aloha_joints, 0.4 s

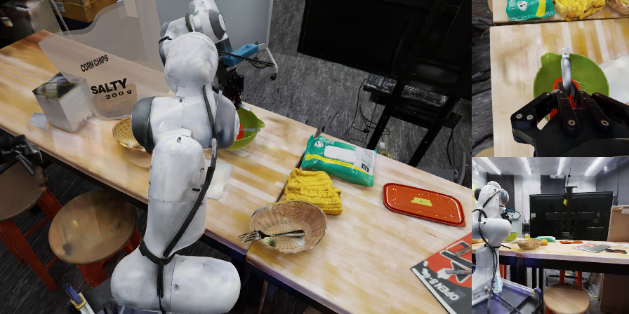R joints 43 34 2 -65 -22 80 -56, 529 371 146, 3 -47 -88, -98 -17 5, 17. Camera -107 -268 828, 49 49 -72, 72 -69 2
[0.753, 0.594, 0.030, -1.138, -0.390, 1.400, -0.975, 0.19]

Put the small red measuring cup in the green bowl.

[0.832, 0.712, -0.006, -1.093, -0.521, 1.253, -1.019, 0.01]
